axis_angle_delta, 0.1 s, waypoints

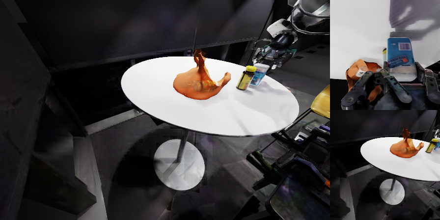R 505 -173 89, -6 69 -72, -100 -7 3, 58. Camera 288 515 259, 65 -44 -62, -53 -85 4

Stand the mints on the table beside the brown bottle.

position: -0.3 0.0 0.0; rotation: -0.78 -0.63 -0.03 2.0; gripper: 1.8
